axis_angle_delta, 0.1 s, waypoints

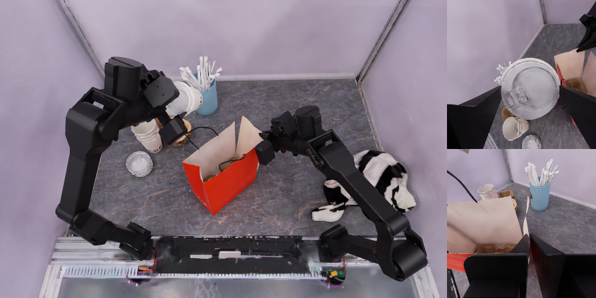R 297 -88 255, 54 66 -52, 70 -70 -15, 1. L 284 148 439, 68 -41 -60, -71 -56 -43, 76. Camera -150 0 971, 49 4 -87, 1 -100 -4

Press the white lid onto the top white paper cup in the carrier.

right position: 0.1 -0.1 0.1; rotation: -0.90 -0.44 -0.04 0.3; gripper: 0.0
left position: -0.6 -1.1 -0.1; rotation: 0.55 -0.29 -0.79 7.7; gripper: 7.4
